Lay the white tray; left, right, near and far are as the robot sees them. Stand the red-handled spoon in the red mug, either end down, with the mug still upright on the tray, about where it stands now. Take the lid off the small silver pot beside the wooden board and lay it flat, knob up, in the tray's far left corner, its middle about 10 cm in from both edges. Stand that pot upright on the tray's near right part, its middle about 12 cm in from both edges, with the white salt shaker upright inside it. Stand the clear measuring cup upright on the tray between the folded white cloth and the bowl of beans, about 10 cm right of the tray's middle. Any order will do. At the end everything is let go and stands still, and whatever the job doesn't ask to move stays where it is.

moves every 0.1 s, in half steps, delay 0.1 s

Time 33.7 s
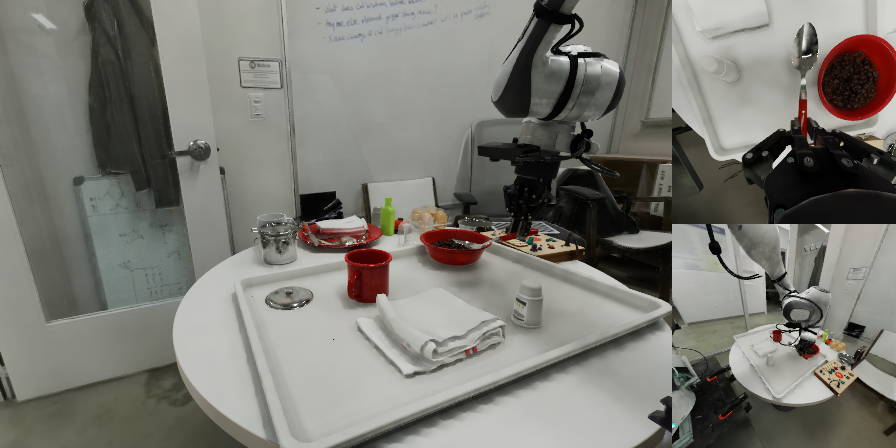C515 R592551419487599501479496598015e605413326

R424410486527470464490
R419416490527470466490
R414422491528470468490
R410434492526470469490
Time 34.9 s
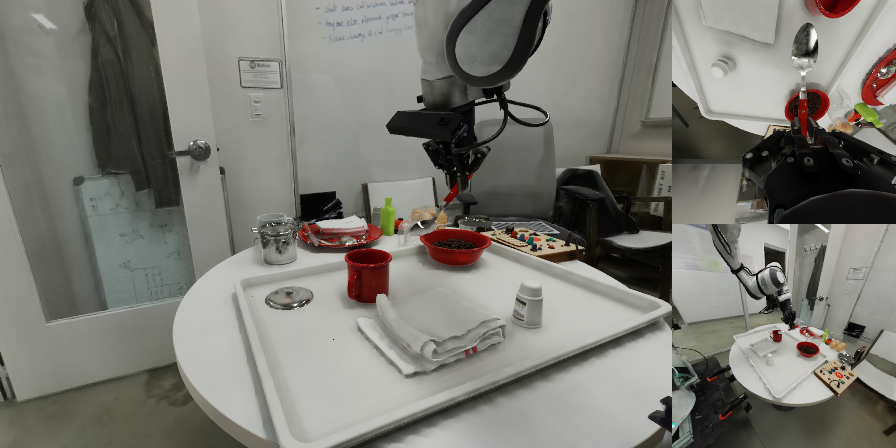C515 R559525416525591533439489578015e595406307

R409490511517476474490
R403490511520474471490
R416494512518478476490
R411494509519476473490
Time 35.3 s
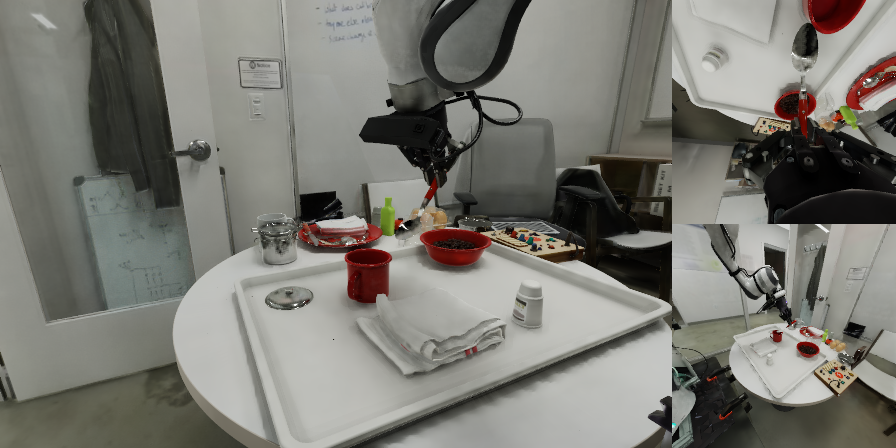C515 R548522417532585542429492570015e589409306

R411492511520472471490
R428494510518478478490
R427496508515480481490
R433496506512482484490
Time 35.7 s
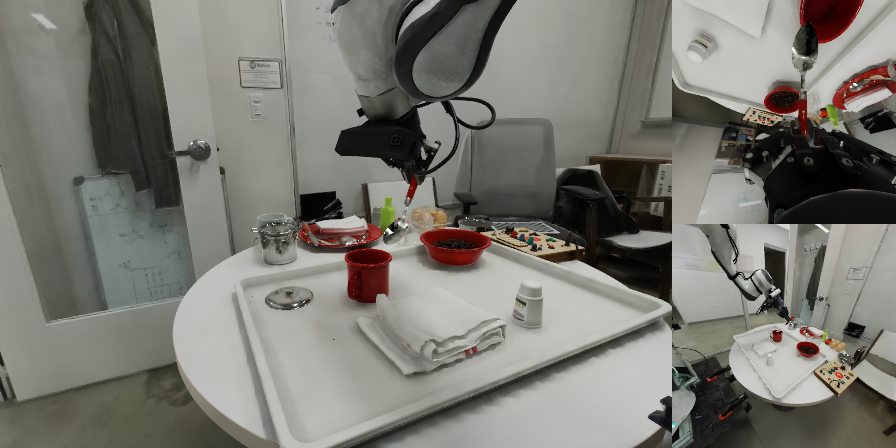C515 R538521417537577553421496561015e582412305

R435494508512484484490
R443496505509486489490
R446498502508488491490
R452500500506488492490
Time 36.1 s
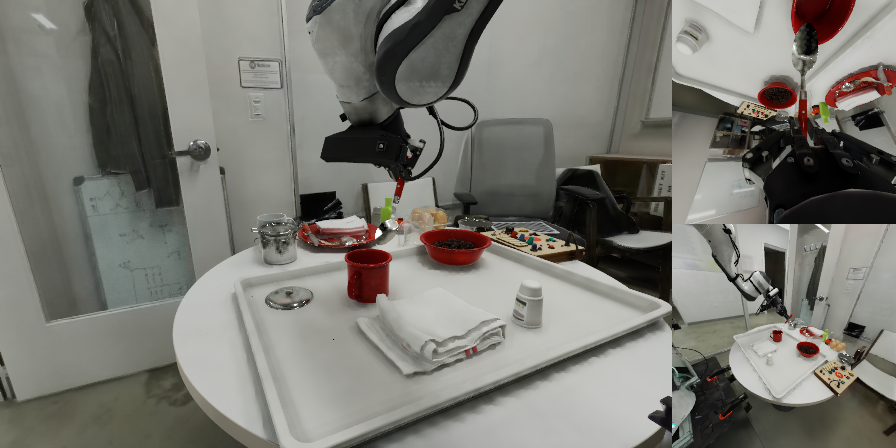C515 R533519418539573557418498558015e579414305

R454500500506490492490
R455500497505490494490
R455500497505490494490
R455500495503490495490
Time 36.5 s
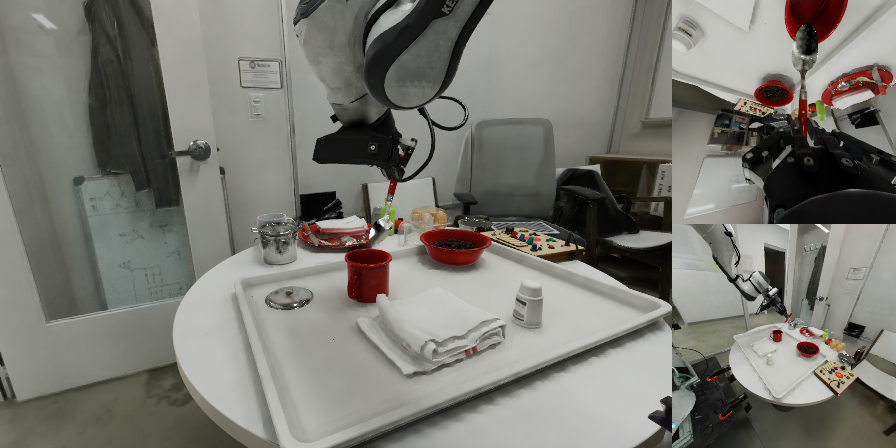C515 R529518419539571559417499556015e576415305

R458502494503490495490
R463504495503490495490
R469506495501492496490
R473506494501492496490
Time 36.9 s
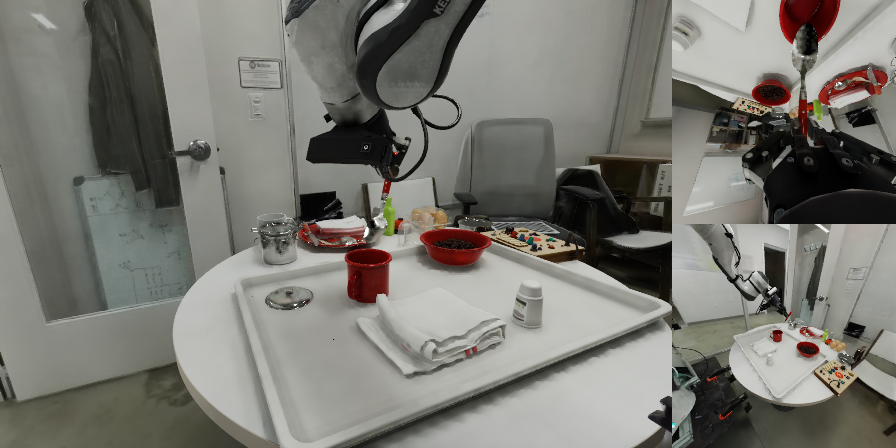C515 R527518419539570560417499556015e575416304

R475506493501492496490
R475508493501492496490
R477506494501492496490
R484504497
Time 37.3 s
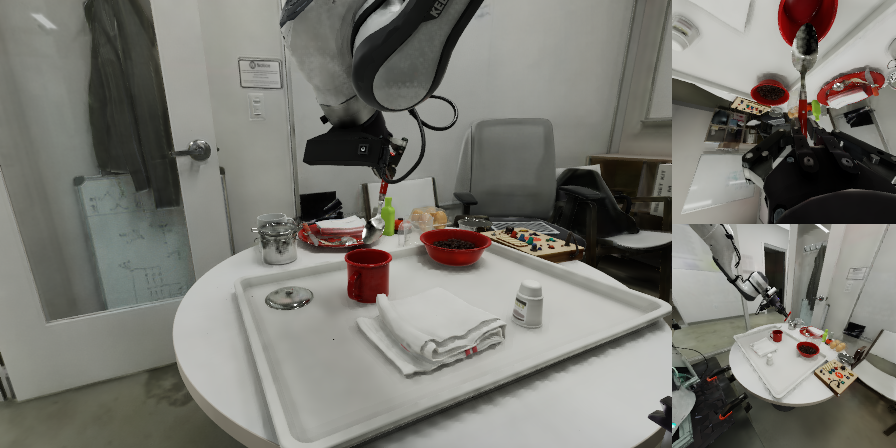C515 R525518418539569561416500554015e574417304

R494502500
hold
R503498501
R503498501
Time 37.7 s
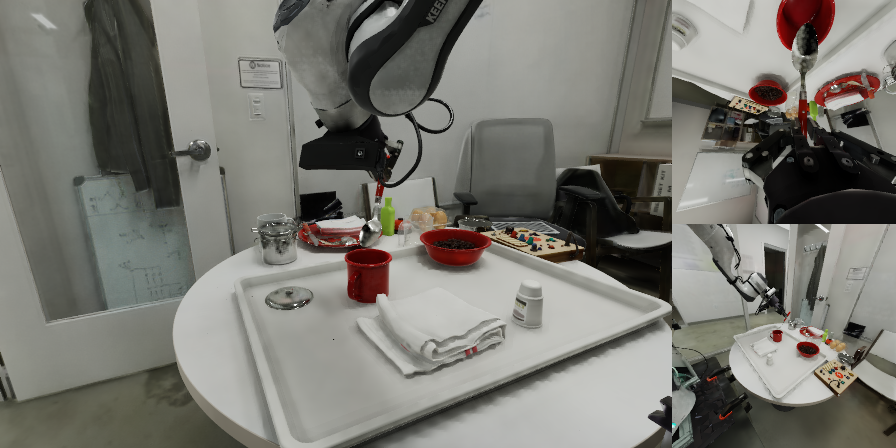C515 R523519418539568562415501552015e574417304

hold
R504498501
R504498501
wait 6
R499528496
R496558495
R495586491
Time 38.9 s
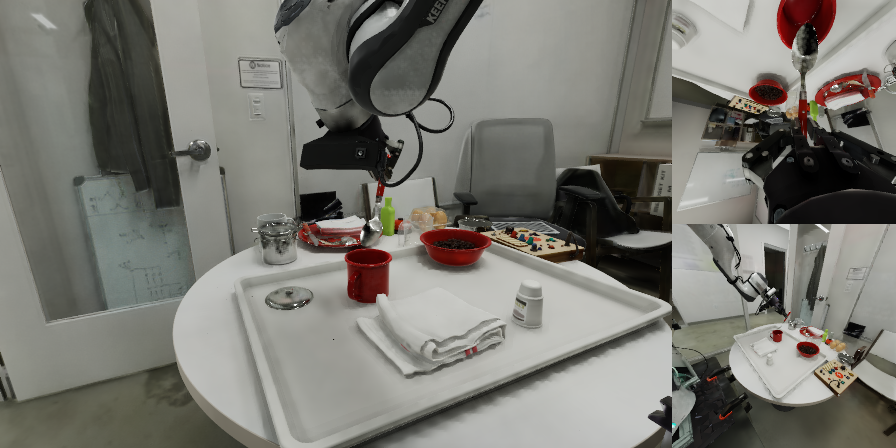C515 R524519418539568562415501553015e573418305

R491602490
R486602490
R485590492
R486572496500500506490
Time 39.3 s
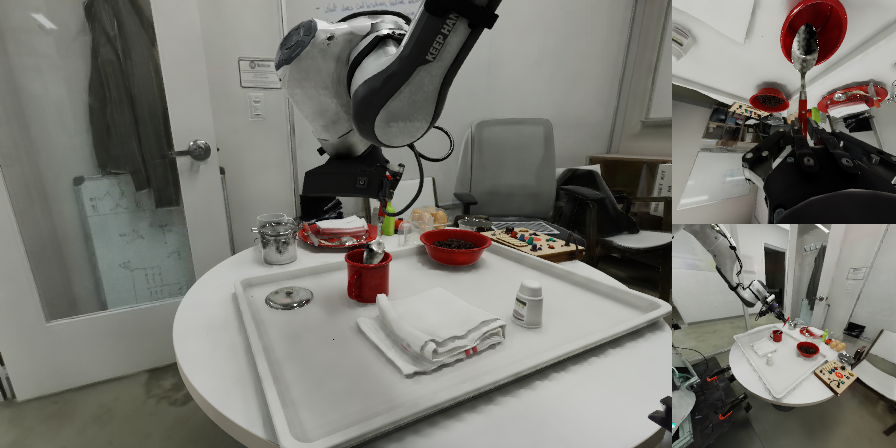C515 R524530417540568561415503553015e569422305

R484556497500500508490
R485546498502500508490
R482540497502500508490
R484538497502500506490
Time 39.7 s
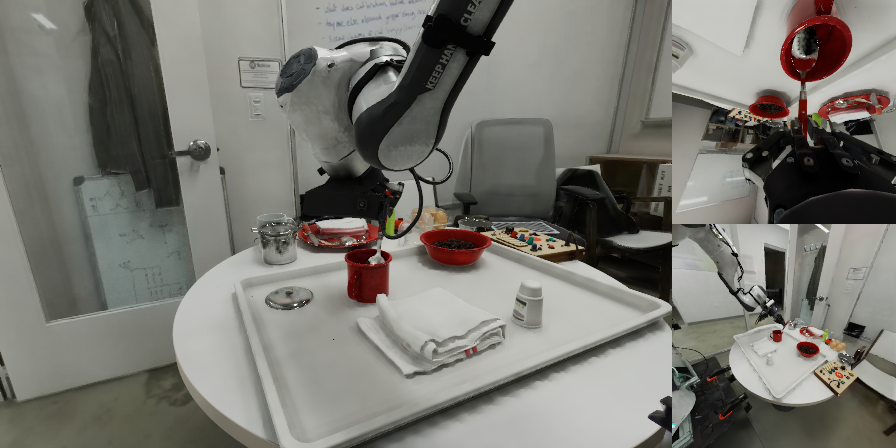C515 R524537416540568561415503553015e566425306

R484538497500500506490
R482538497502500506490
R483538499502500506490
R484534501502500506490
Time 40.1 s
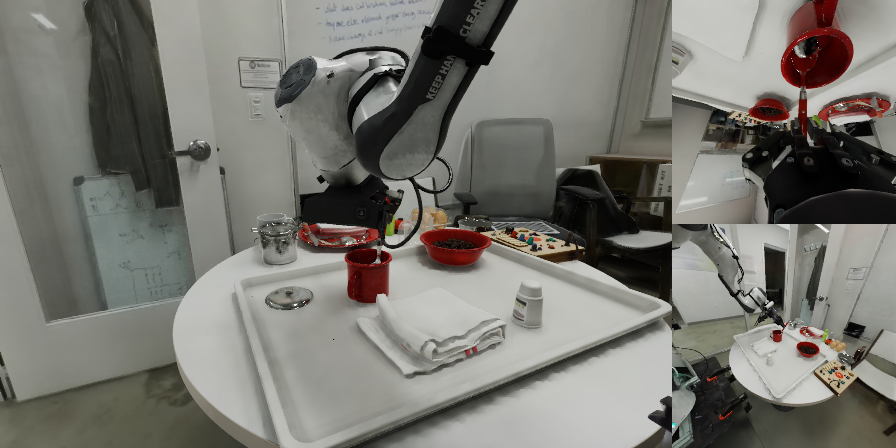C515 R524540415540568561415503553015e565426306

R484528503502500506490
R484522503502500508490
R484518503502500508490
R484516503502500508490
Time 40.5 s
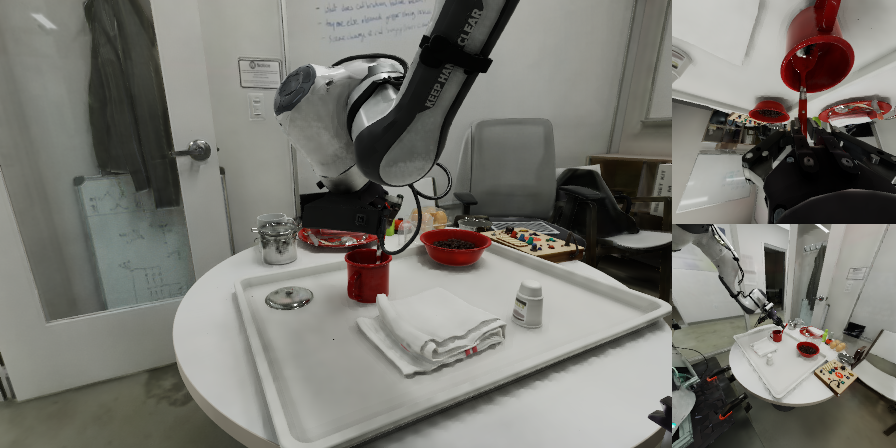C515 R523542414540568561415503553015e564427307

R489516504
R492512502
R497508503
hold
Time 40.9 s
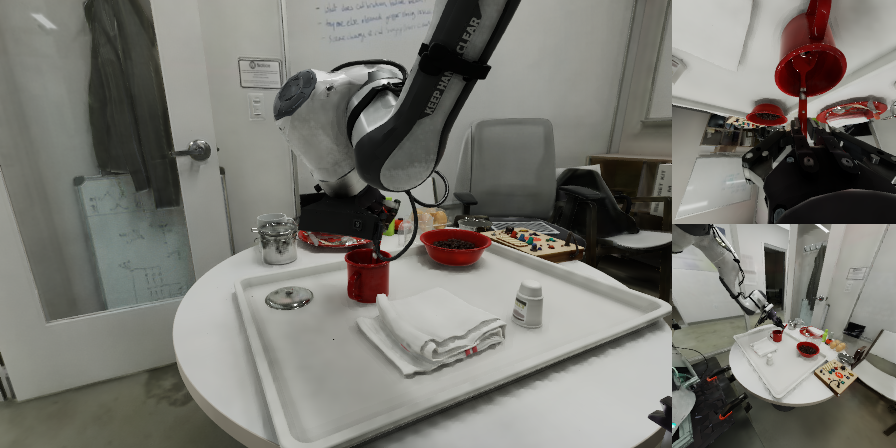C515 R522544415539568562415500553015e564428307

hold
hold
hold
hold
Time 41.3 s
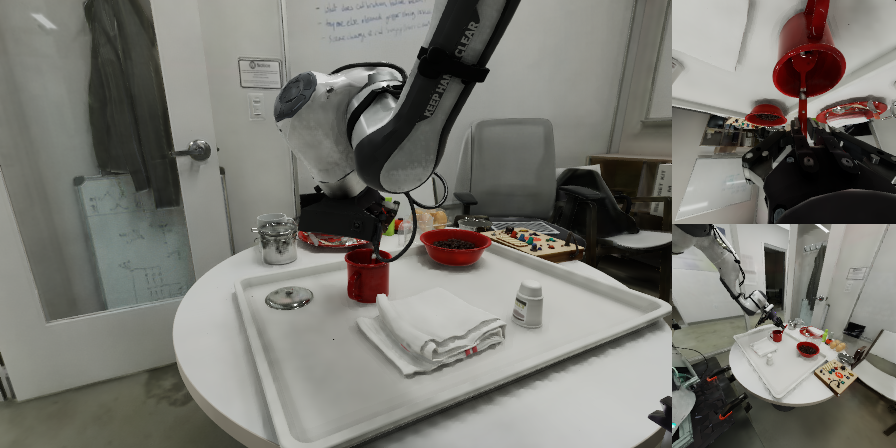C515 R522544415538568562415500553015e563429307

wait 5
R501498497497500499523
R501498497497500499523
R501498497497500499523
R501498497497500499515
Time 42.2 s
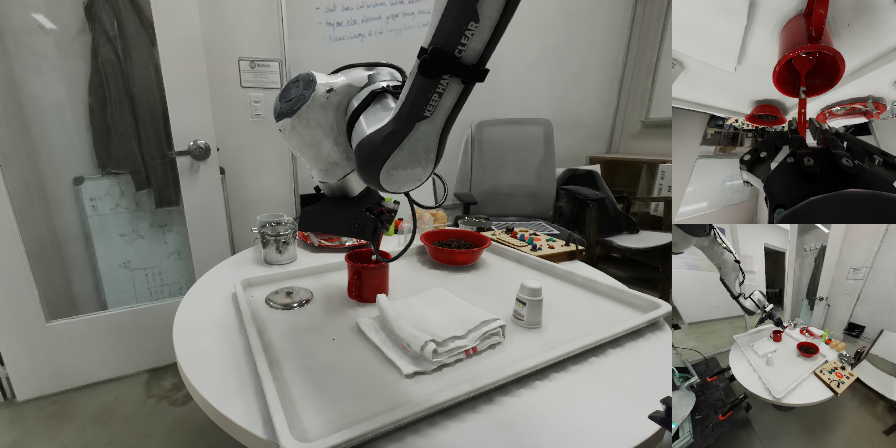C515 R521544415538568562415500553027e563429307

R501498497497500499506
hold
R501496497
hold
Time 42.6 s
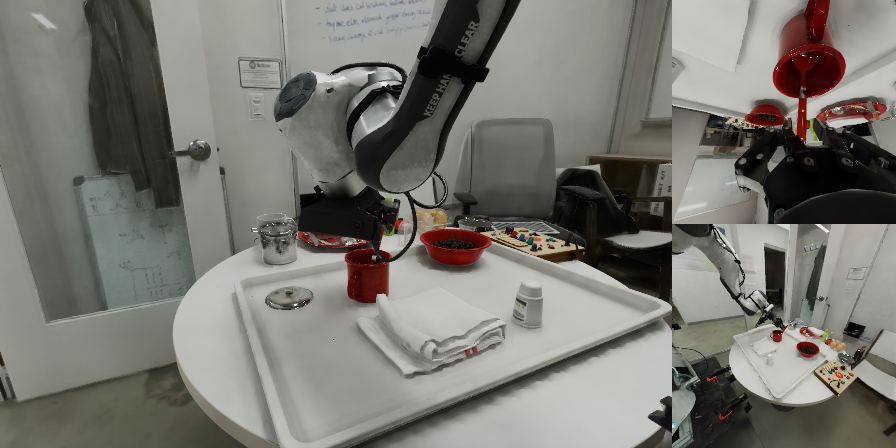C515 R521544415538569562415500552038e564428307

hold
hold
R503502497
R503502497
R499478490
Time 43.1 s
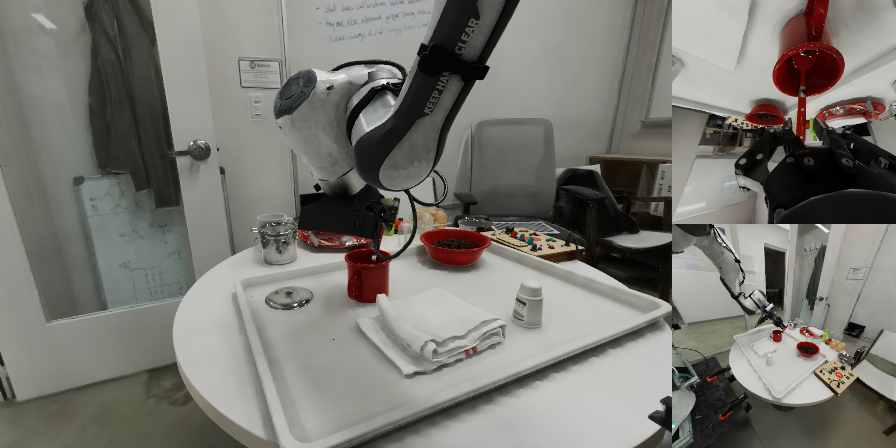C515 R521543415538569562415500552038e564428307

R493452483
R493422483
R493400485499498503500
R516418512489492505500
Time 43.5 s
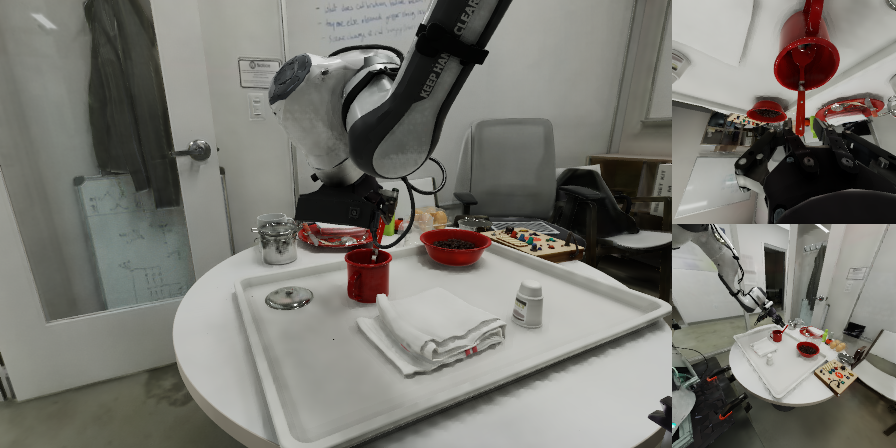C515 R520537414539569561415501553038e566425307

R538446534480486508500
R552476547476484510500
R559498561475482514500
R558508564473480515500
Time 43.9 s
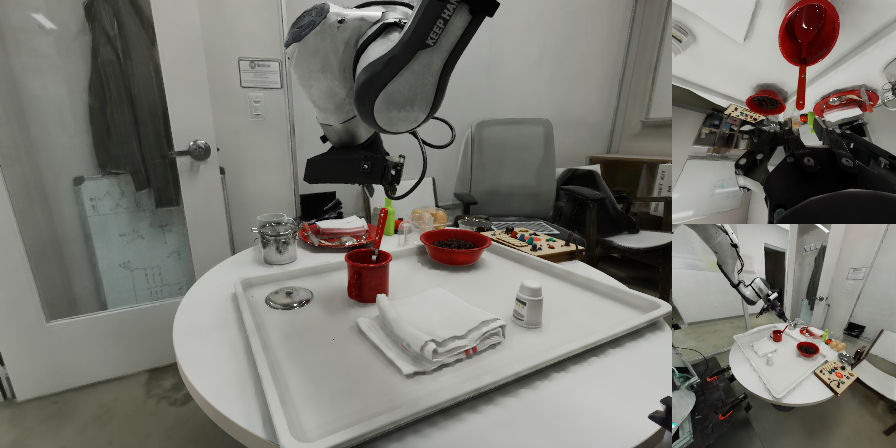C515 R524527420534575557412503548038e574419308

R551510564473478515500
R547510565474478517500
R546506567476478516500
R545504570478478515500
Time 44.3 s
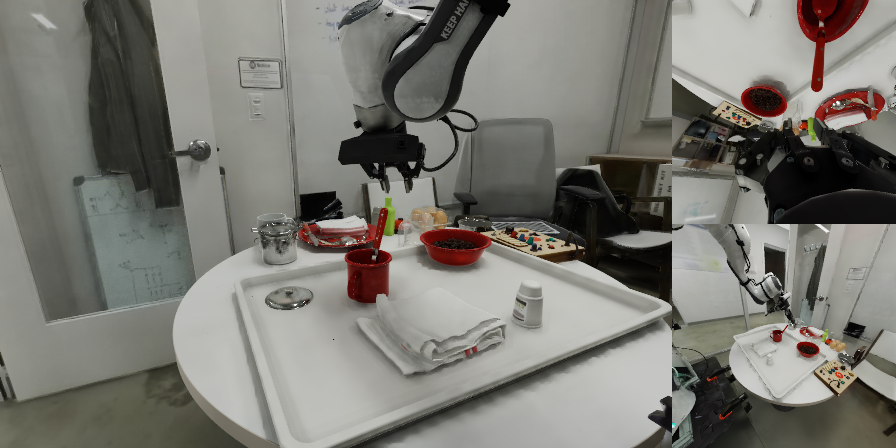C515 R534528431525584548408504539038e581418316

R542506575479480513500
R541510579479480513500
R538514582479480513500
R522518564487486510500
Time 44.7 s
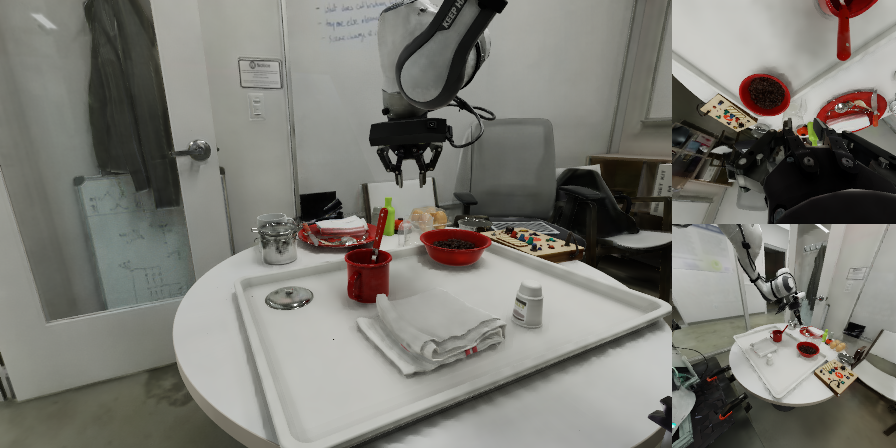C515 R543527440514591538405503530038e588418323

R525532568488488508500
R525542568485488507500
R527546567483488505500
R536552577479486507500
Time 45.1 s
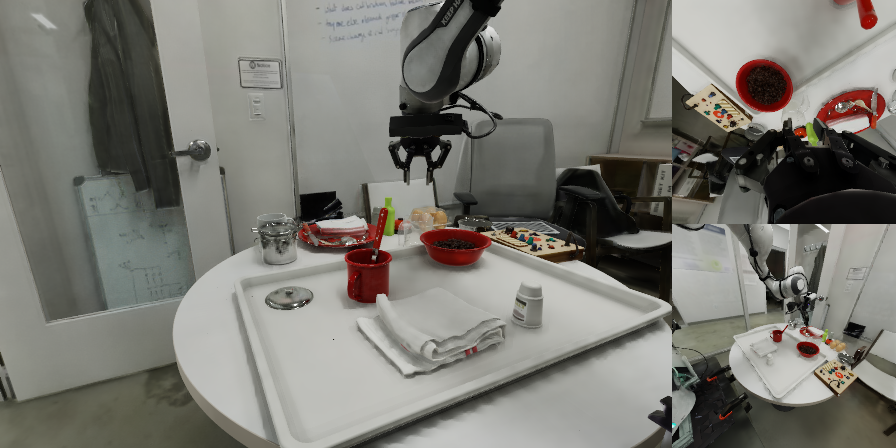C515 R548528448507595532403500522038e593421330

R541556584474482510500
R535554577476484510500
R533558578478484509500
R527558573481486508500
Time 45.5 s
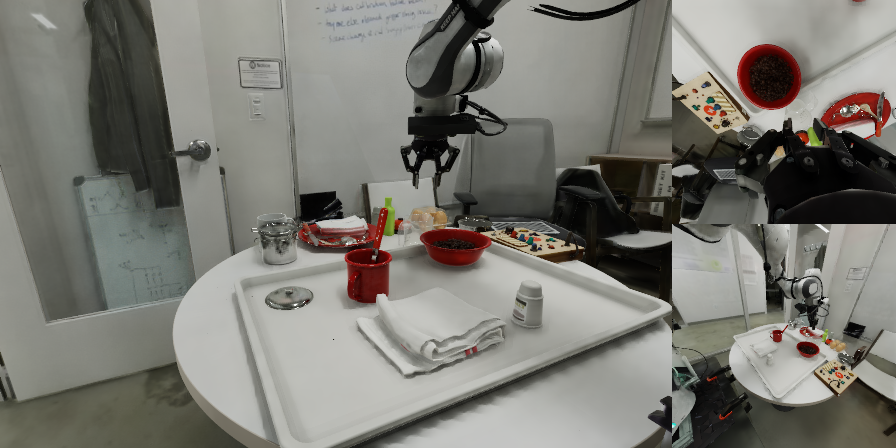C515 R556532457500598520401497514038e598428340

R520558565481488508500
R516556558485490507500
R512550551487494504500
R510546545490496503500
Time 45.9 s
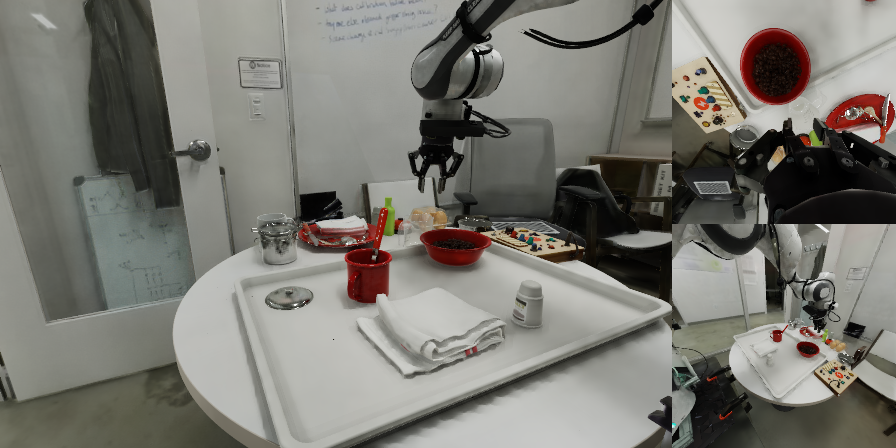C515 R560536464495599510400494507038e601438348

R507542537492496502500
R506540534494498502500
R507538529494498502500
R508538527
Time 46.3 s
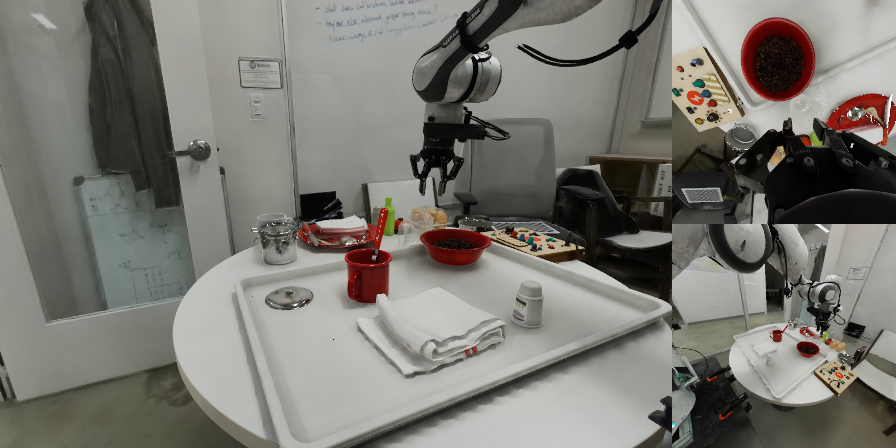C515 R562539469492600506400492503038e602446352

R510538526494500500500
R510538524
R506534519
R503532516
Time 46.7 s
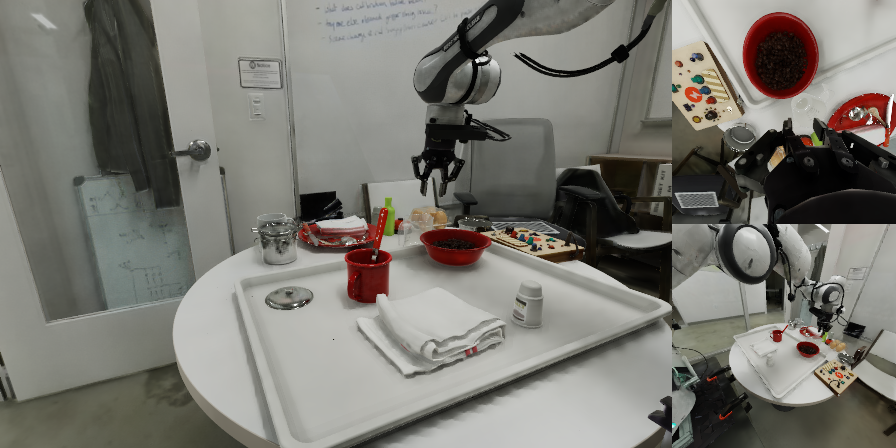C515 R563540470491600503400491502038e603450354

R501530510
R500530508
R502528506
R502526506
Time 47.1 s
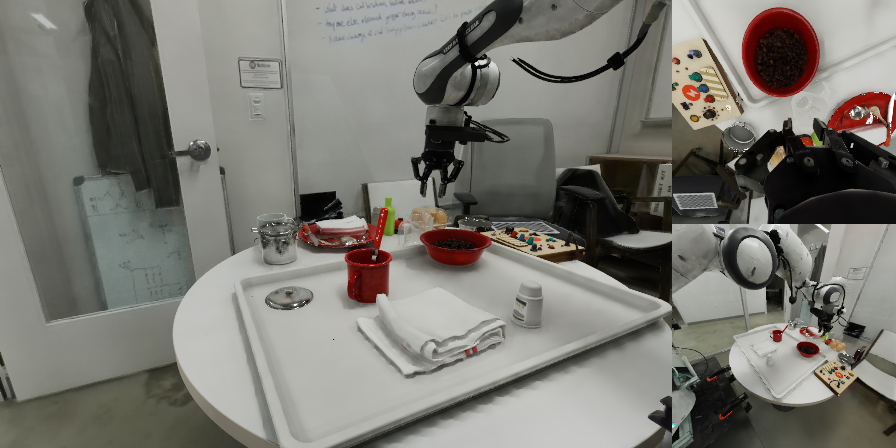C515 R563541472491600503400491502038e603453355

R501518504
R501510502
R503500501
R502496499
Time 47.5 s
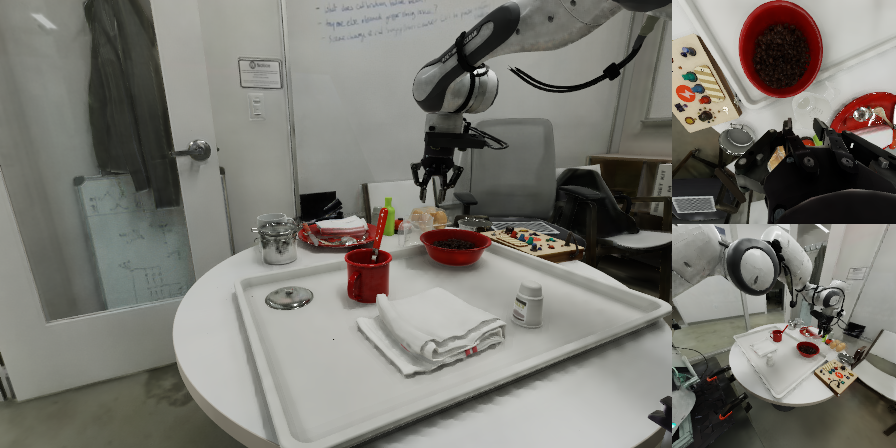C515 R563544472491600502400491503038e603456356

R502494499
R501496497
R503498497
R503498497
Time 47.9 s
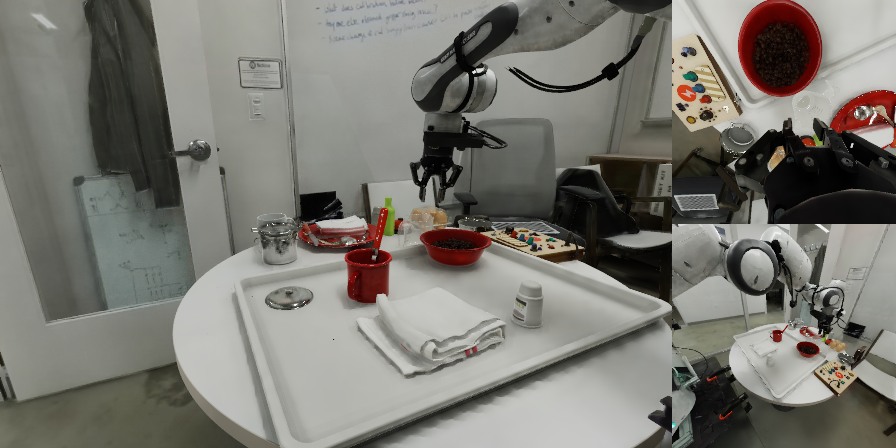C515 R563544473492600503400492503038e602456356

R503498497
R503498495
R501498496
R501498496
R501524496
R501550496
R501570497
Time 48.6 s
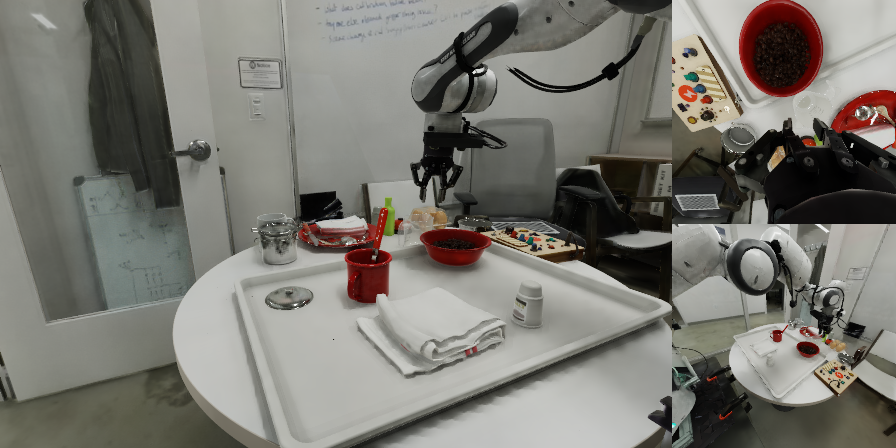C515 R563545472492600503400492504038e602457356

R501584502
R499580509
R498570513
R496550514505498503500
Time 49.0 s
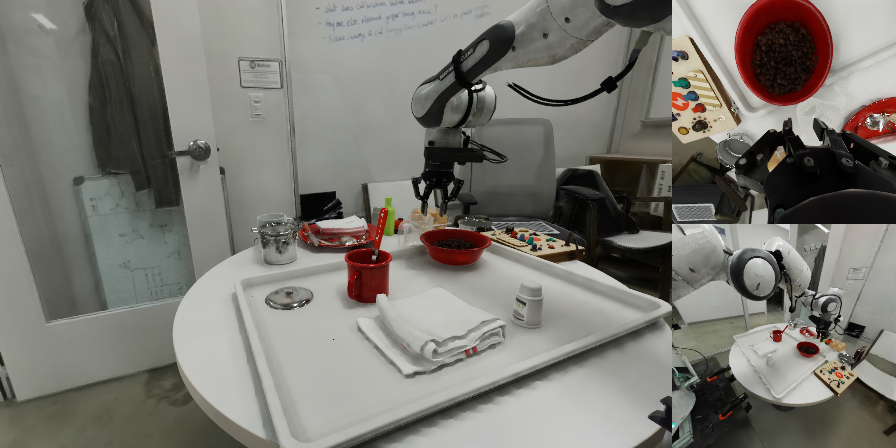C515 R564554470493600500400493504038e602460357

R495536516507498502500
R493522519508498504500
R493518519508498504500
R493516519507498502500
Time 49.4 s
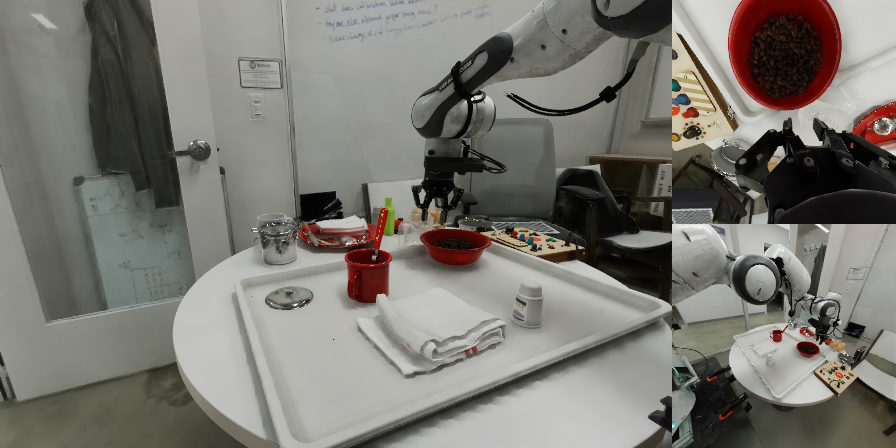C515 R564559470493600500400493504038e602462358

R495516518507498502500
R495514518507498502462
R495514518507498502462
R495514518507498502465
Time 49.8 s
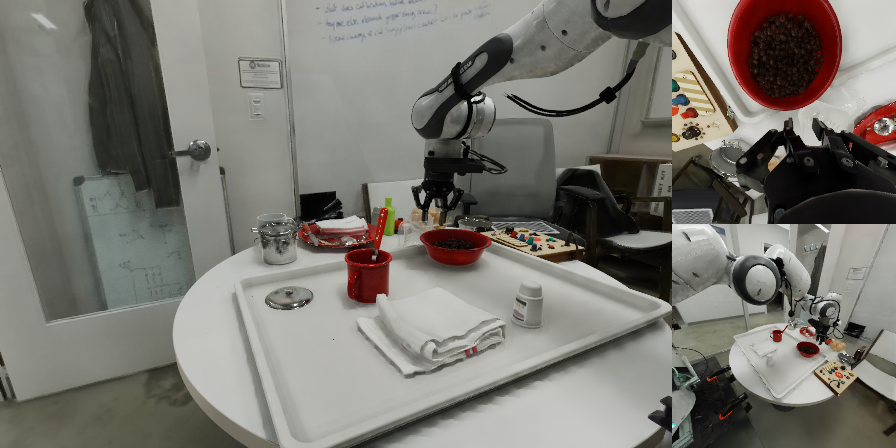C515 R564559470493600500400493504030e602462358

R495514518507498502474
R495512516505498503484
R495508512503498503493
R498508507
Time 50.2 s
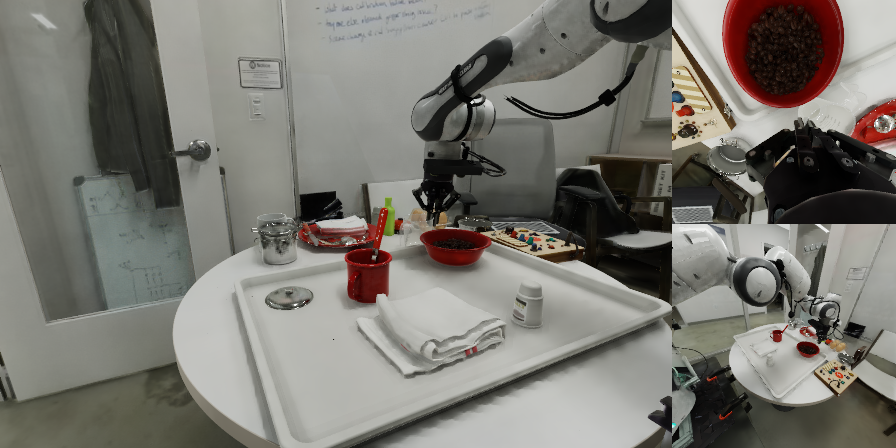C515 R564560471492600502400492504004e602463358

R499508503
R498508501
R500508500
R500508500
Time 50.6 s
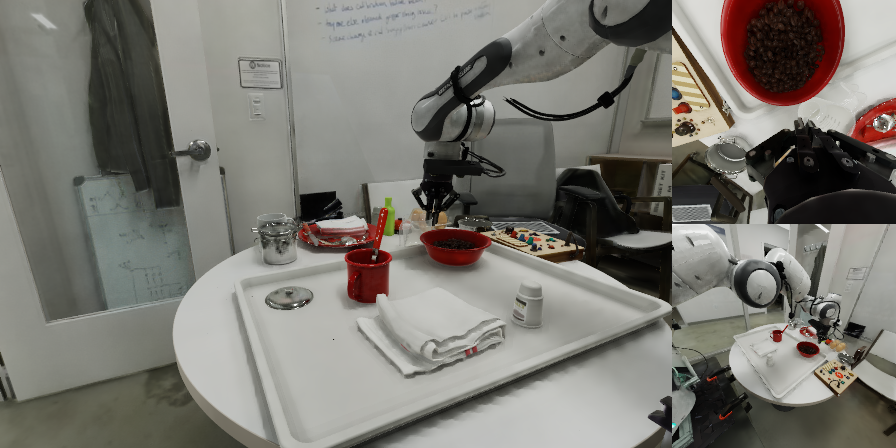C515 R563560472492600503400492503004e602464358

R499508498
R499508498
R500488500
R500468500
R499434503
R497402505
R498390501
R501392491
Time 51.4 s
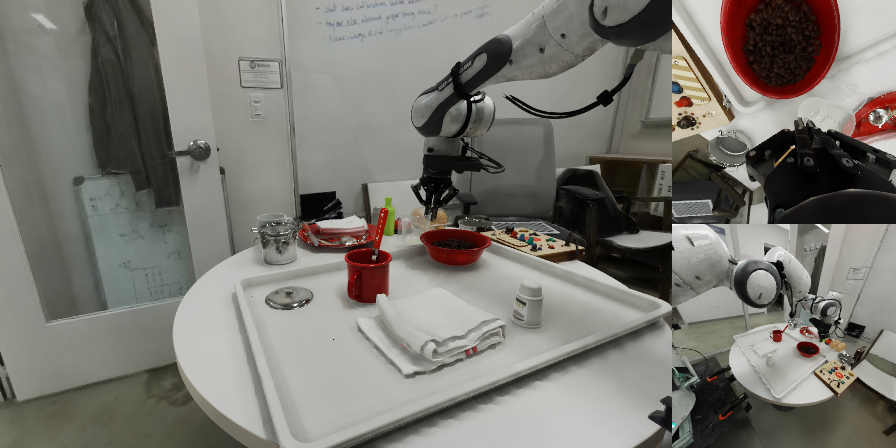C515 R563555475491599505400491503004e602464358

R501418483493500498496
R502444479493500498496
R503464476493500498496
R503472476491500499496
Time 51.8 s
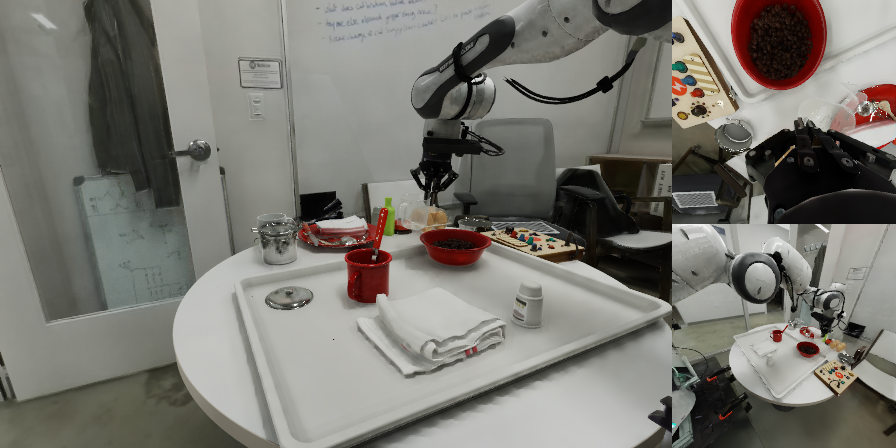C515 R563547476491599506401490503004e602461358

R503474476491500499496
R503472476493500498496
R502472480493500498496
R502476485
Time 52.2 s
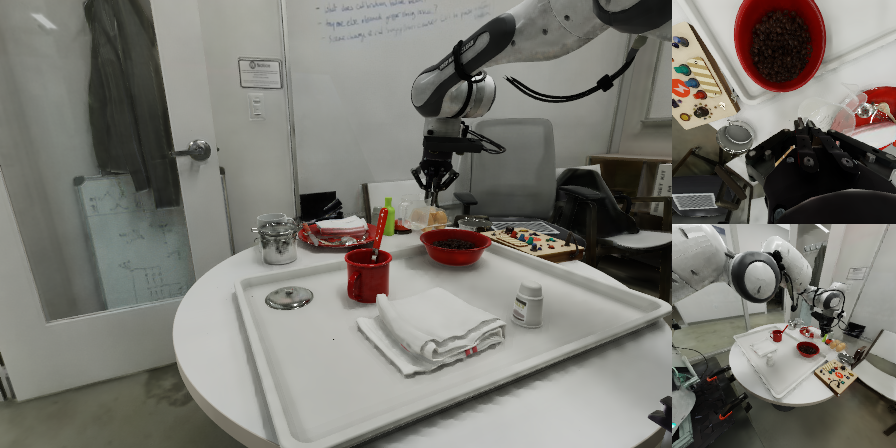C515 R563546475491600504400491503004e602460357

R500486487
R500496494
R501506496
R501508497
